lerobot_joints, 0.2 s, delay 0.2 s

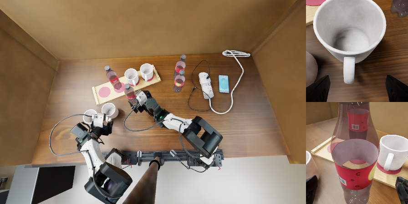R joints 49 113 57 40 0 0, 355 164 146, 63 73 -27, 76 -65 0, 93. L joints 51 60 25 -31 38 49, 213 345 80, 68 -14 -72, -13 -99 7, 66. Camera 56 25 879, 34 4 -94, 1 -100 -4
{"right_j1.pos": 49.3, "right_j2.pos": 112.5, "right_j3.pos": 57.1, "right_j4.pos": 39.8, "right_j5.pos": 0.2, "right_j6.pos": 0.0, "right_grip.pos": 100, "left_j1.pos": 51.2, "left_j2.pos": 60.4, "left_j3.pos": 24.8, "left_j4.pos": -31.0, "left_j5.pos": 37.8, "left_j6.pos": 49.3, "left_grip.pos": 70}

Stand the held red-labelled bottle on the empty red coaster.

{"right_j1.pos": 44.6, "right_j2.pos": 99.1, "right_j3.pos": 44.4, "right_j4.pos": 40.2, "right_j5.pos": 0.9, "right_j6.pos": 0.5, "right_grip.pos": 100, "left_j1.pos": 47.4, "left_j2.pos": 48.2, "left_j3.pos": 28.9, "left_j4.pos": -35.6, "left_j5.pos": 41.1, "left_j6.pos": 41.1, "left_grip.pos": 100}
